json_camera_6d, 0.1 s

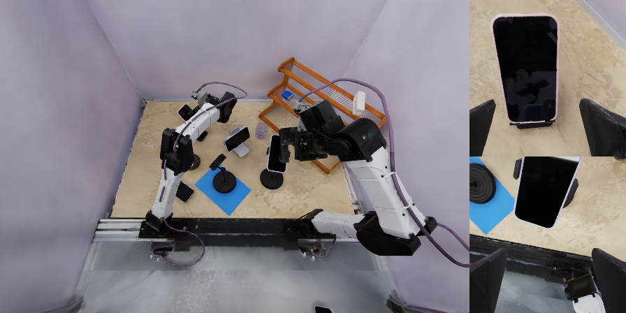R 197 -6 617, -15 -4 99, 98 -10 15, 88. L -175 -196 906, -75 -27 60, 56 -73 38, 88. Camera 855, 1 -48 -88
{"right": {"position": [0.197, -0.006, 0.617], "rotation": [-0.093, -0.994, -0.055, 0.984, -0.100, 0.145], "gripper": 0.088}, "left": {"position": [-0.175, -0.196, 0.906], "rotation": [-0.336, -0.623, -0.706, 0.564, -0.734, 0.379], "gripper": 0.088}}

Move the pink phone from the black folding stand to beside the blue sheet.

{"right": {"position": [0.209, -0.010, 0.631], "rotation": [-0.052, -0.996, -0.073, 0.990, -0.061, 0.128], "gripper": 0.089}, "left": {"position": [-0.182, -0.186, 0.902], "rotation": [-0.272, -0.635, -0.723, 0.534, -0.724, 0.436], "gripper": 0.089}}
